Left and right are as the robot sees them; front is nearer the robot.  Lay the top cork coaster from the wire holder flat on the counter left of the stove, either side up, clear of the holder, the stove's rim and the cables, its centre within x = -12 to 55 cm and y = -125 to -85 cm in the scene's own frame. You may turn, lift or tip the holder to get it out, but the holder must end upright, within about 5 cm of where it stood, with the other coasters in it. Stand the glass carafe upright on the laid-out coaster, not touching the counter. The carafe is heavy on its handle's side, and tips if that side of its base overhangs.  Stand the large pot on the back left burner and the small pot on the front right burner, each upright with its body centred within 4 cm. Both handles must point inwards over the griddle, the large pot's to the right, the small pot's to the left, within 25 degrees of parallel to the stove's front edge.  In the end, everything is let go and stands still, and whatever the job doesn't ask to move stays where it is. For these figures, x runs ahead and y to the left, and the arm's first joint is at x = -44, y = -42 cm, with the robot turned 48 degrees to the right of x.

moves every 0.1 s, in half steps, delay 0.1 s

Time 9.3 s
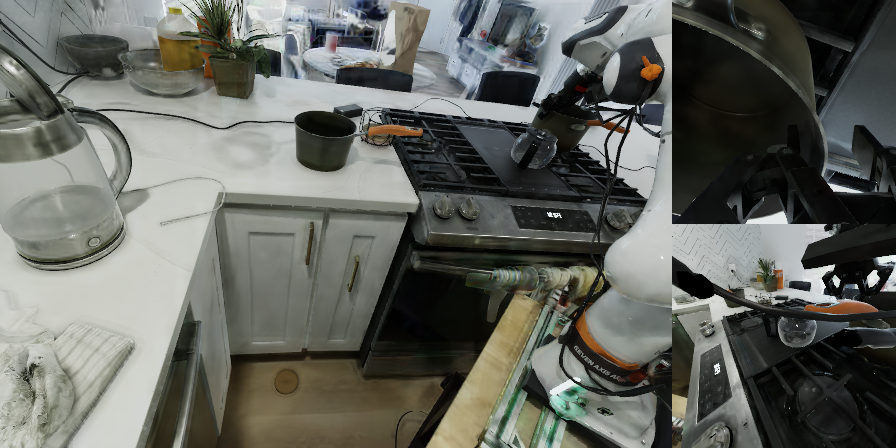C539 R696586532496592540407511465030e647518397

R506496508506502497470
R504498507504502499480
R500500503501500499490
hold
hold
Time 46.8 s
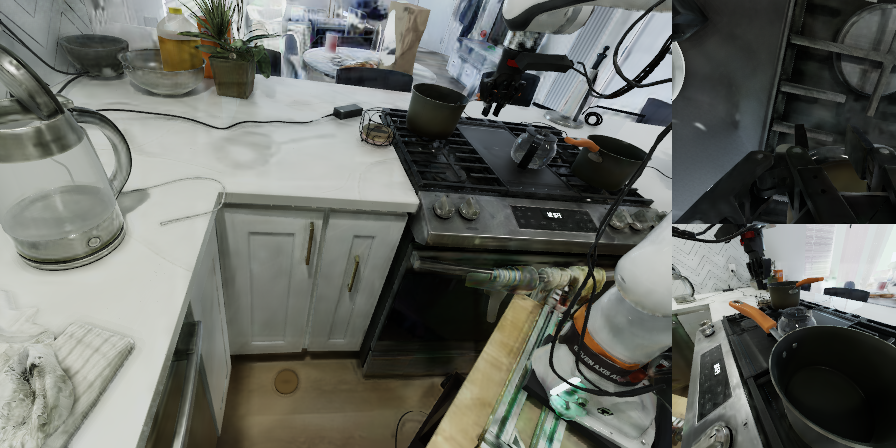C539 R623578490502600505404504472030e636497368

R435508500503472497500
R422510499504468499500
R439508501503474497500
R435510503501472499500
R432512506501472499500
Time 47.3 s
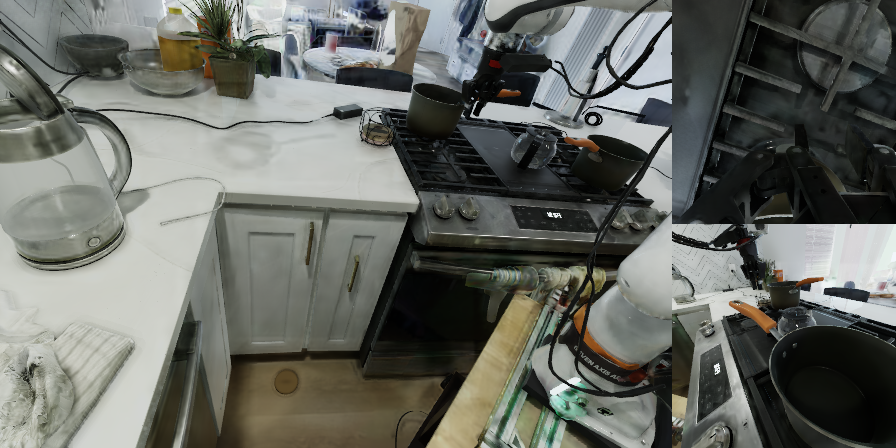C539 R608580488501600506410503457030e633497367

R419516510503468500500
R436516513503474500500
R431518516501474501500
R426518520501472501500
R414518521501468501500
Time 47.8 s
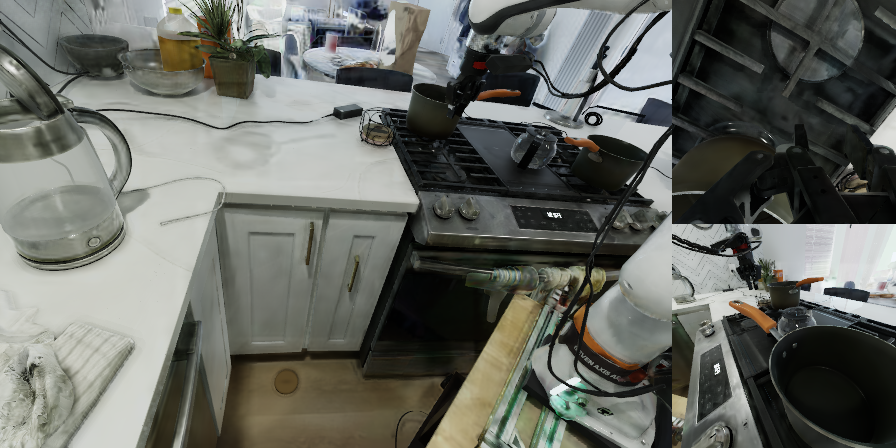C539 R596581487499600507417503445030e631498368

R429514523501476501500
R424514525500474503500
R419514530500472503500
R408516533500468503500
R425514533501476501500
